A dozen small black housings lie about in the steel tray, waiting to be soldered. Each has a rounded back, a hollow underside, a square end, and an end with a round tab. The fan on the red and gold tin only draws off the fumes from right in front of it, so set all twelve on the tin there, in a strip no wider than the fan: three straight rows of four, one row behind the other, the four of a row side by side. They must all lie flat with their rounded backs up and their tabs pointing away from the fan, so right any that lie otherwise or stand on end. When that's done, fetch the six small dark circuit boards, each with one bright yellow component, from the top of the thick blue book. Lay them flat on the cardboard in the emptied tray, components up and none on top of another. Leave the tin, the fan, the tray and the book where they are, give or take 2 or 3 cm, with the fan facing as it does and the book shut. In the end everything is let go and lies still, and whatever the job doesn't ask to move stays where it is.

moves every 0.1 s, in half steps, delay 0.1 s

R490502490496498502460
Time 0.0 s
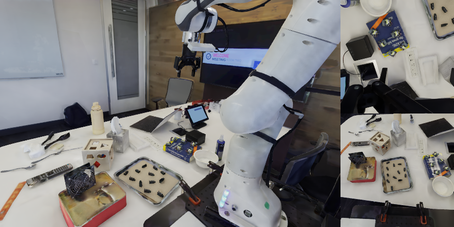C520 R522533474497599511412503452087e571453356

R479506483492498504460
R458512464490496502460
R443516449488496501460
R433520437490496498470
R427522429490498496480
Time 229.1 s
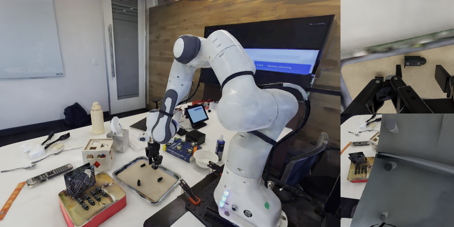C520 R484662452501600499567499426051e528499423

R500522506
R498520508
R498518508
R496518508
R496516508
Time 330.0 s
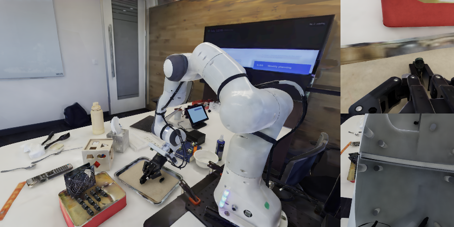C520 R470662422440553440429500570015e519512424

R504438496504494496490
R503434488511482487490
R503436482517470481490
R499446470525460475490
R492456464529458471490
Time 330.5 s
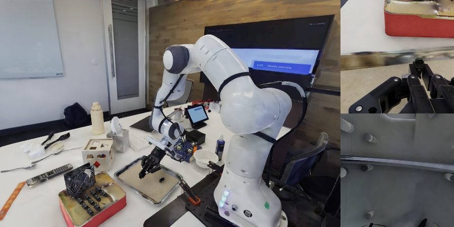C520 R469652422449559437421497562015e517503418

R488464457533458472490
R488470455535458472490
R490476454537458476490
R490478456537458478490
R490480458539460482490
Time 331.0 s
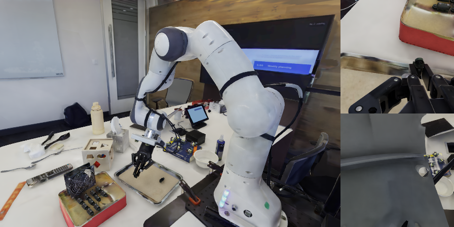C520 R464646413475576440407498536015e509492402

R488482461539460484490
R486482463539460486490
R484484463539460488490
R482484465542460492490
R480486465542460494490
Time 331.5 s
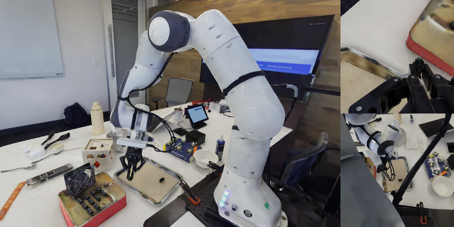C520 R459643404494589455400499510015e504485387

R480486465542460498490
R478486465540460500490
R476486465540460502490
R474488465540460504490
R470488465540458508490
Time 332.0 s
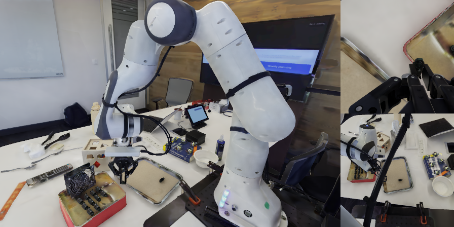C520 R453642396503597477402499483015e502482372

R470490463541458510490
R468490463539458512490
R468490463537458514490
R466492466537458516490
R466494468535458518490
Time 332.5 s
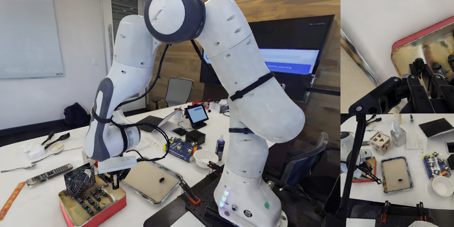C520 R447641387499600500410500456015e501481359

R469498469535458520490
R469504471533458522490
R469510475533456522490
R469512475531454525490
R471518477529452525490
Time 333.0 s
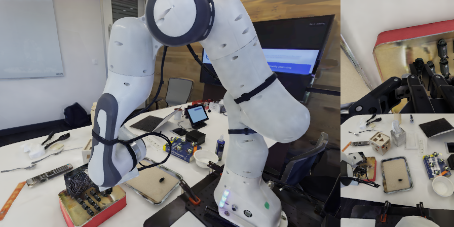C520 R442640381484597518423499436015e499484349

R473520477527452527490
R479532483521462521490
R485538487513472515490
R486538491506480510490
R484534493502486508490e474542507
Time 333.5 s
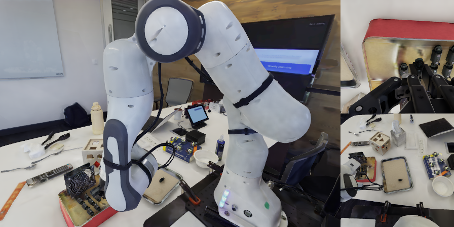C520 R441644379470592526437501422015e495491345

R480528493500490506490e478536505
R478526493500494506490
R476524493500496506490
R474524493498498506490
R472522491498498506490
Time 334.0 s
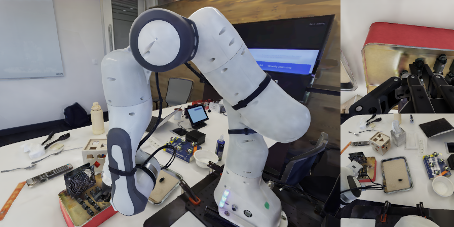C520 R441648379469592526440502420015e492495346

R472520491498498506490
R474516493498498506490
R476514493498498506490
R478512493498498506490
R478510493498498506490
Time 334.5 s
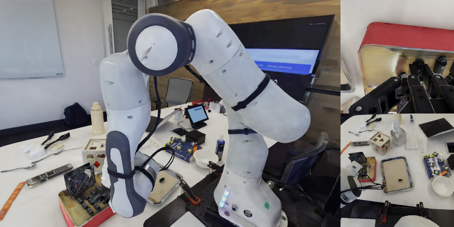C520 R441649379469592526440502420015e491497345

R480510493498498506490
R480508493498498506490
R484508495
R488508497
R494506498
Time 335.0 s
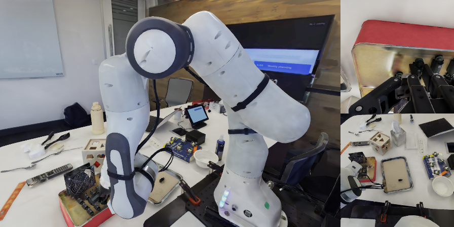C520 R438650379467591525441500420015e491498346

R498502496
R500500496
R502498494
R502498494
R502496496
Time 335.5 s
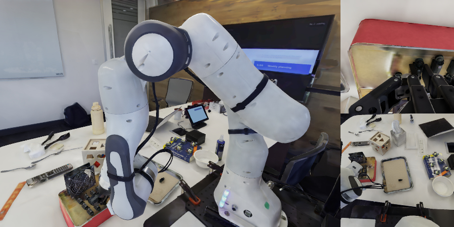C520 R438651379466591525441500419015e490499346

R502496498
R502496500
R502496502
R502496500
R502496500
R502496500
R502496500
R502496500
R502496500
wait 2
R504500500
R504500500
R504500500500500500514
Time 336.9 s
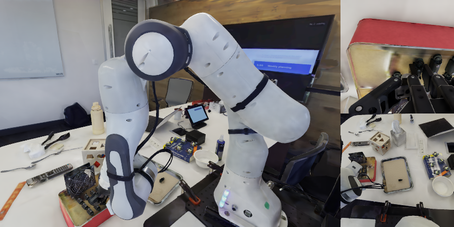C520 R437650378466591525441499420015e490499346

R504500500500500500505
R502500500500500500505
hold
hold
hold
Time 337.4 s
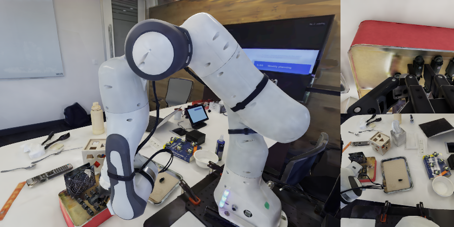C520 R438650378466591524440499420019e491497346

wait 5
R500488502
R500478502
R502456502500502498500
R506438506498506494500
R527442521491516484500
R546452534485526477500
R562466549479534473522
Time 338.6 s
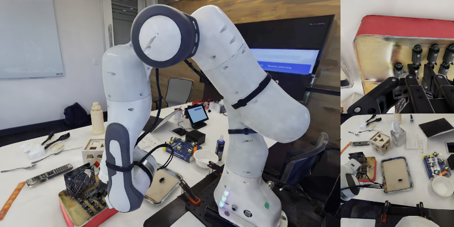C520 R439643380471593523435499424019e495491349

R573478557475540471522
R577488562473542473519
R579494562471544475509
R577498554469544477500
R576500548467546478500
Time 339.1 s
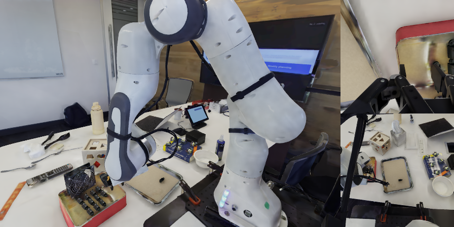C520 R453641393490599513419500441042e501481362

R572502547465546480500
R570504545463546482500
R566506545463546484500
R562508547461544486500
R558510549461542490500
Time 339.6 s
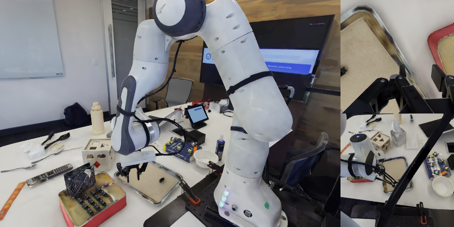C520 R468642403503600493406500467042e508477379

R555512551462542492500
R553516552460540494500
R551520552460540494500
R549524552460542496500
R549532552460542498500e533544597
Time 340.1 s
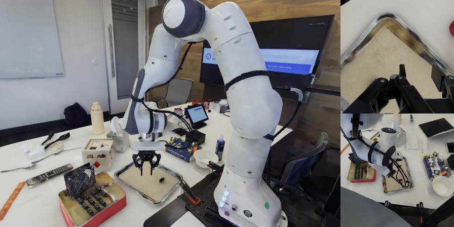C520 R481642414502595470400499493042e517478395

R549540552458542500500e533552601
R549544552458542502500
R547548554458542504500
R543550554460540506500
R526544539470530505500
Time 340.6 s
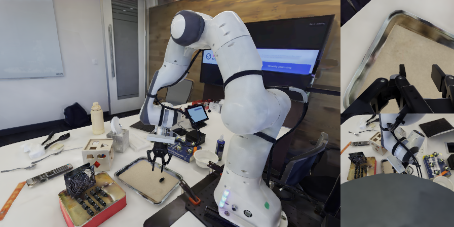C520 R493646424489586449402499519042e525484410

R522544535472528505500
R515542529472526505500
R513540525474526505500
R515540527474526505500
R515540523476524507500
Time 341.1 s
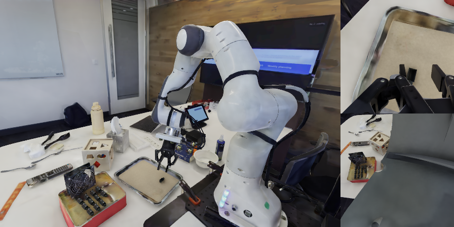C520 R498650429476577441407498536042e532491420

R513538519476522507500
R511536518478520505500
R507532514484514503500
R505530512482516505500
R502530508480520507500
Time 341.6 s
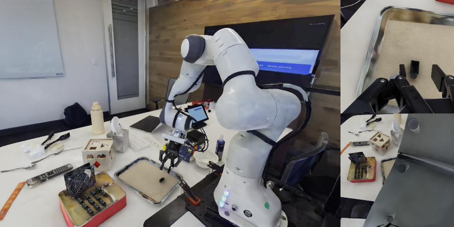C520 R500653432465570437411498547042e537497427

R504532510476524509500
R506532508480520507500
R504528508486512505500
R500524504490506502500
R494520500492502500500
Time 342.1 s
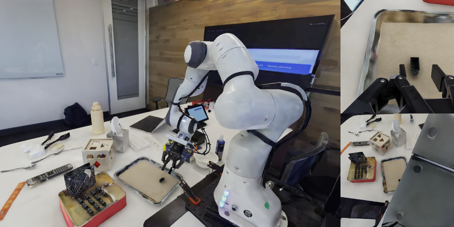C520 R502654433456563436417498555042e541502430

R492518498494502498500
R494518498494502498500
R498518498494502498500
R500514498
R502510500
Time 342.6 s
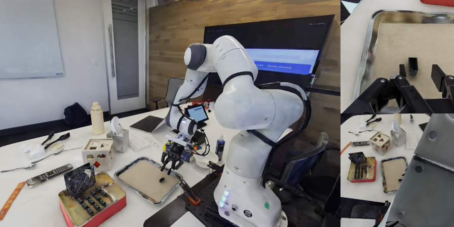C520 R500656433455561435417498556042e541504431

R504504502
R504498502
R504496502
R504494500
R502494500
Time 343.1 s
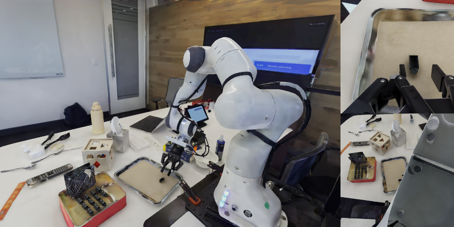C520 R500657433455561434417500556042e540506432

R502494500
R502494500
R502494500
R500494498
R500494498
R500496498
R502496496
R502498496
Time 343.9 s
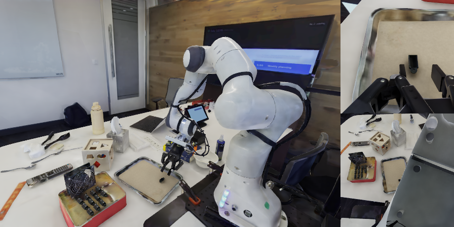C520 R501657433455561435417500556042e540505431

R502498494
R502498496
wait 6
R492512494
R485520489
R483520489
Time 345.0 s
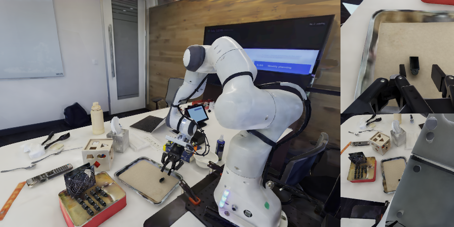C520 R500656433455561434417500556042e540505431

R481526487
R481530485
R485530489
R488530491
R490530492
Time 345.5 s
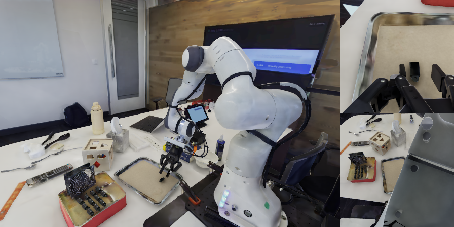C520 R498658430456560434417500556042e539506431

R490528492
R490528494
R490526492
R492526492
R492524492
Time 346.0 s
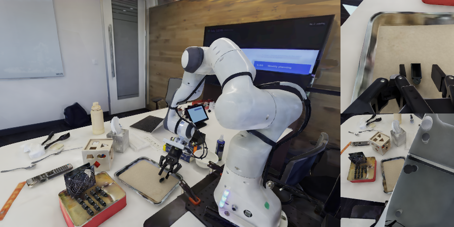C520 R498659429456560434417501556042e538507431

R494524492
R494524492
R494524494
R494522496
R494520498
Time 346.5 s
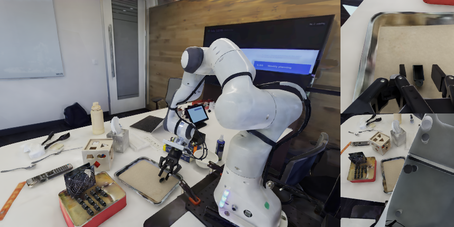C520 R498660427456560434418502557042e538507431

R494520498
R494520498
R494518498
R496514500
R496508504
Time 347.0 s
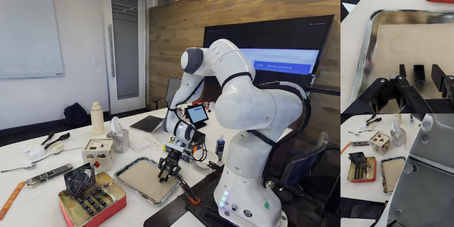C520 R497662426456561434417500556042e538508432

R498502506
R496500508
R498498508
R498498506
hold
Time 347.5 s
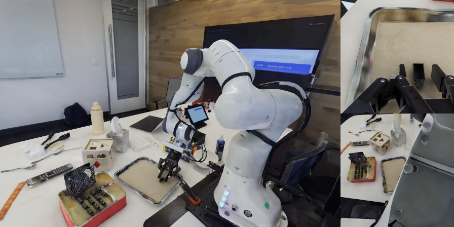C520 R497662427456562435417499556042e538509432

hold
hold
hold
hold
hold
R500498498500498500460
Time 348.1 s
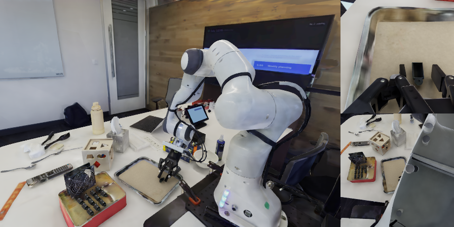C520 R497662428455561435417499556042e538509432

R500498498500498500460
R502498498500498500461
R502498498500498498472
R502498498500498498482
R502498498500498498486
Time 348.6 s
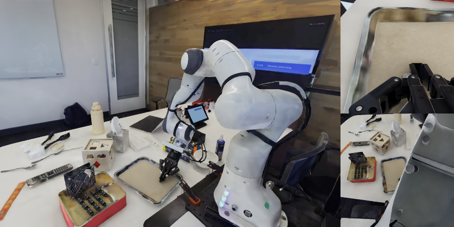C520 R497662427455561435417499556014e538509432

R502498498500498498486
R502498498500498498486
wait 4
R504488502
R504478502
R502456502502502498490
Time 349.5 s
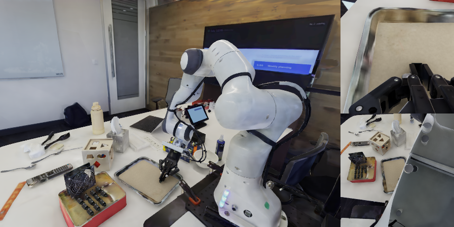C520 R496662427456562435417499555014e537507431

R502436502504502496490
R496438506517500485490
R488446511531500477490
R479462517541498470490
R471472517546500466490
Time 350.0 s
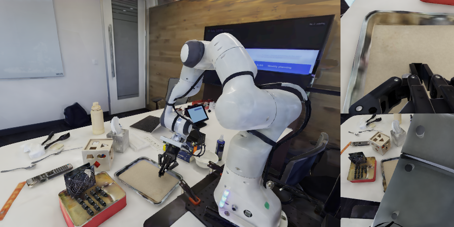C520 R494655432461571441416499554014e534499426

R465480522549500468490
R467484524549502468490
R471488529549502470490
R476490533549504470490
R478492537549504470490
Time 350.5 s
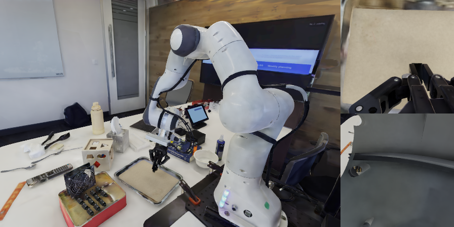C520 R484653437478591465414499552014e521491413

R480494539549502470490
R480494539549500470490
R478496541549500470490
R480500543549500470490
R480506545551500470490
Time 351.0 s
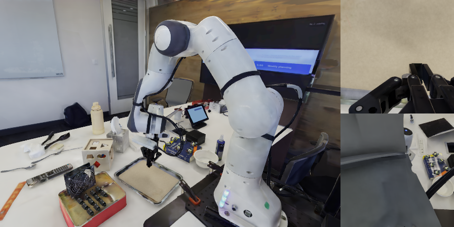C520 R477652444495600493414500551014e506491397

R482512547553500469490
R478518551553498469490
R476520553555498469490
R475522559555496469490
R477524559555496469490
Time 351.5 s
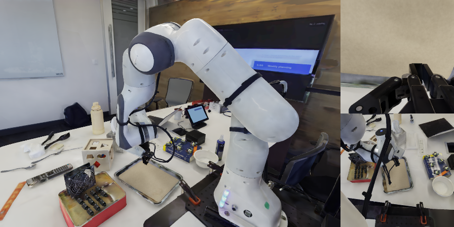C520 R471652449514597522414500551014e491501371

R479524557555496469490
R483526555555496469490
R484526553555496469490
R490532547547496476490
R496536542537496482490
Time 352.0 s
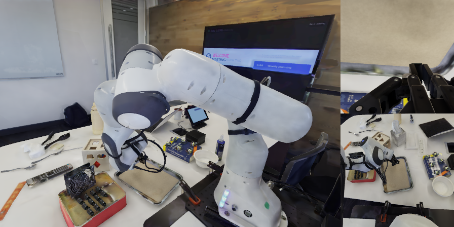C520 R467654453529582549413501550014e484523345

R502534538525496487490
R506530536514498491490
R503524530506500496490e497536518
R503522524
R501520518
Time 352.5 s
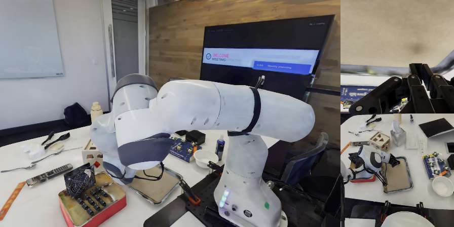C520 R467659456532574559412499548014e484538337

R503522514
R505524512
R506524510
R506522508
R506520508
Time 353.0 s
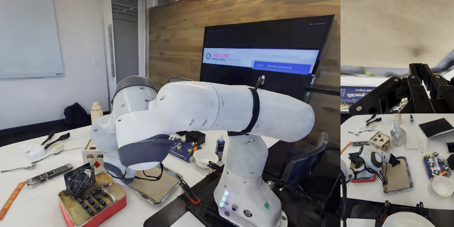C520 R467660457532574559412499548014e484539338

R506520506
R506518506
R508518506
R506516506
R504512504
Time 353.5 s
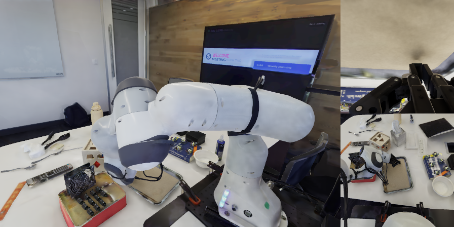C520 R467661457532574559413499549014e484540339

R500508502
hold
hold
hold
hold
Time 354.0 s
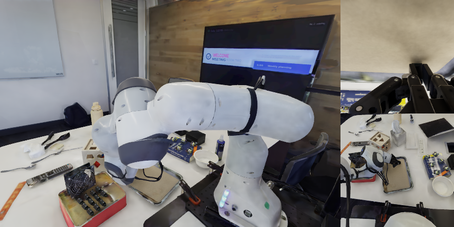C520 R467663458532575558413500549014e483540340

R502496498
R502496498
R502496498
R502496498
R502496498
R502496500
R504496500
R504496500
R504496500
R504496500
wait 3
R498498502
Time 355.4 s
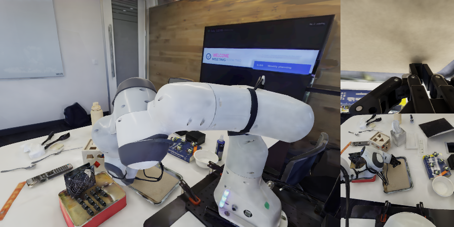C520 R468663457533575558413500549014e484540340

R498498502
R498498502500500500540
R498498502500500500540
R498498500500500500539
R498500500500500500529
R498500500500500500519
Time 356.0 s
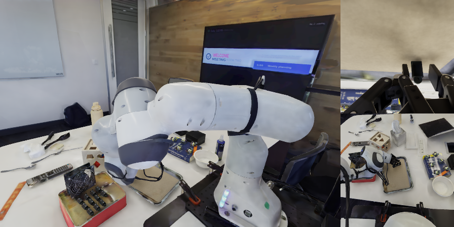C520 R468662457533575558413500549043e484540340

R498500500500500500510
hold
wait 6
R500494500486500507500
R500488500473500515500
R500488500459502524500
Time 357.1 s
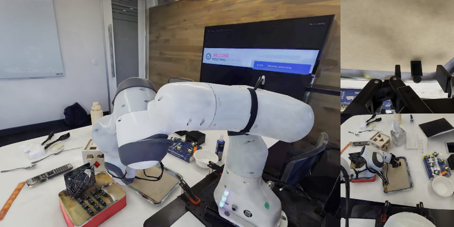C520 R467662458532576557412501548054e483536345

R502488496449504530500
R498488492445504533500
R491484488446504535500
R487482485446502535500
R487484481448502535500
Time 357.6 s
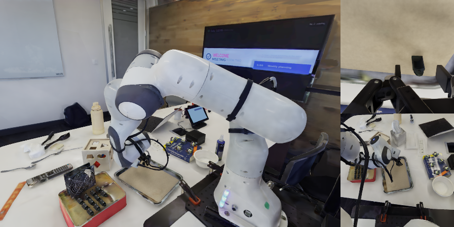C520 R469661460520593531413502548054e485518369

R489486478450502534500
R491488480452502534500
R493492478451502532500
R495494478449502530500
R491496480449502530500
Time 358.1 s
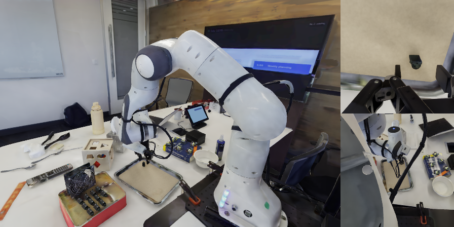C520 R469660460502600502412500548054e498504397

R487498485449502530500
R485502487449502530500
R485506489451504528500
R483508489451504528500
R484514491451504528500
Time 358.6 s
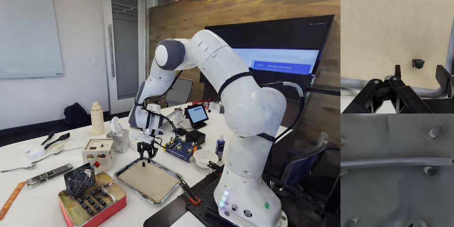C520 R470657459485595472412500548054e513503414

R482522493451504528500
R484530495451504528500
R484534497451504528500
R482536499449504528500
R480540499451504526500
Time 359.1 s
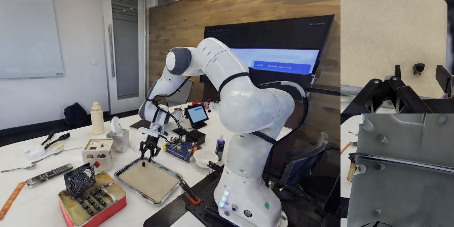C520 R470657458471579446412499547054e523511425

R480544501455506524500
R480544501463506520500
R480540501475504511500
R480534499484504507500
R480526497490504502500
